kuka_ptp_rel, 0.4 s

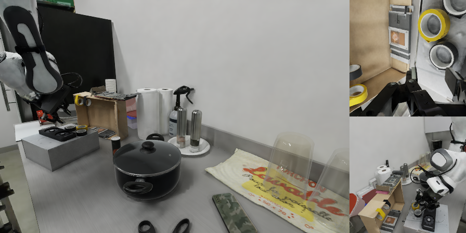R joints -11 31 39 -132 -150 160 51, 456 318 168, 55 33 -77, -71 -29 -64, 40. Camera 270 -605 441, 68 67 -30, 71 -70 3

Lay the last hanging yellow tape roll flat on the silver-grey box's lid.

PTP_REL {A1 -1.61, A2 5.04, A3 8.32, A4 4.87, A5 15.14, A6 -7.72, A7 21.24}
GRIP(40.3)
